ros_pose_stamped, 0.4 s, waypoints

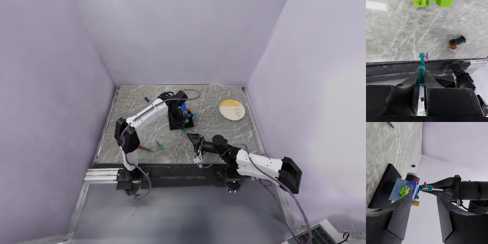R 165 -36 183, 29 93 -23, -8 27 96, 46. L 236 4 182, 8 -27 -96, 22 -93 28, 7. Camera -196 22 937, 53 -3 -85, -2 -100 2
right_pose: {position: {x: 0.1650, y: -0.0362, z: 0.1826}, orientation: {x: 0.058, y: 0.783, z: 0.603, w: 0.141}}
right_gripper: {position: 0.0463}
left_pose: {position: {x: 0.2356, y: 0.0045, z: 0.1819}, orientation: {x: 0.983, y: 0.115, z: 0.022, w: 0.139}}
left_gripper: {position: 0.0068}

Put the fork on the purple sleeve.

right_pose: {position: {x: 0.1667, y: -0.0356, z: 0.1825}, orientation: {x: 0.062, y: 0.784, z: 0.601, w: 0.141}}
right_gripper: {position: 0.0461}
left_pose: {position: {x: 0.2357, y: 0.0043, z: 0.1819}, orientation: {x: 0.983, y: 0.115, z: 0.022, w: 0.139}}
left_gripper: {position: 0.0000}
